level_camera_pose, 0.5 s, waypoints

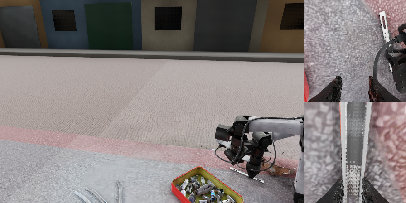R 564 747 814, -1 100 1, 63 0 78, 21. L 425 610 763, 16 96 24, 82 -27 50, 31. Camera 1063, 0 35 94, 100 0 0
R641687453499600501563500578021 L606653441516596524582473550031

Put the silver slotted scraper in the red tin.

R655661458484598488567520572000 L627647457538588530575452546030
